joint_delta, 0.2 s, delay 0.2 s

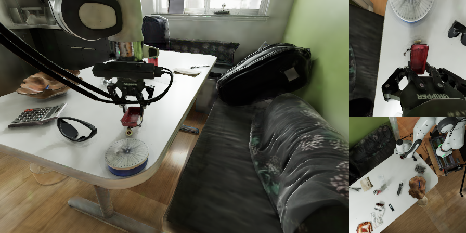R joints -12 30 2 -125 1 156 -51, 545 -101 41, 0 0 -100, -63 78 0, 51. Camera 263 -508 317, 66 55 -51, 65 -76 3

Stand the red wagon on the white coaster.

R474389501456507432471460
